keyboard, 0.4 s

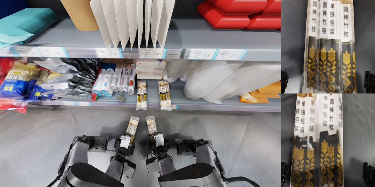R 120 699 -7, -5 82 57, 99 -5 16, 93. L -105 697 -14, 13 82 56, 97 2 -25, 93. Camera 740, 0 87 50, 100 0 0

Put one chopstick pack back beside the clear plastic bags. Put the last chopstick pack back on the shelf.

R> d1 f10 w1 L> a1 f11 w1
